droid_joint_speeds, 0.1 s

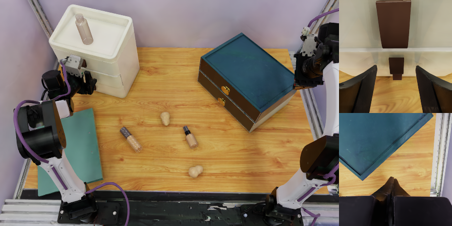R joints -11 97 108 -73 -4 -6, 363 -370 267, 48 -3 -88, -6 -100 0, 0. L joints 18 109 56 34 33 12, 501 374 116, 92 -28 -28, -30 -95 -2, 59. Camera -155 30 960, 51 1 -86, 2 -100 0

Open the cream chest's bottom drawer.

[0.00, 0.00, 0.00, 0.00, 0.00, 0.00, 1.00, 0.00, 0.30, -0.15, 0.45, 0.04, 0.01, 0.31]
